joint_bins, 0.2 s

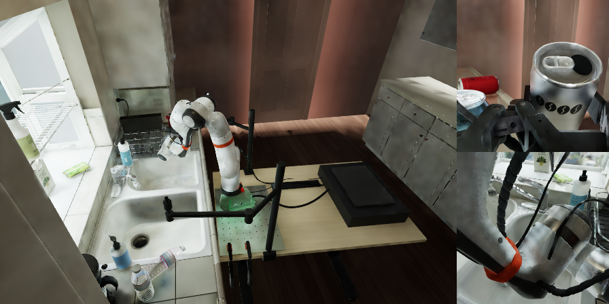R joints -10 15 -25 -137 -96 92 -30, 255 -496 128, -45 -88 13, -89 46 2, 57. Camera 128 1158 1090, -8 -80 -59, -99 10 0

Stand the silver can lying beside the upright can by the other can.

128 129 128 129 129 128 128 164
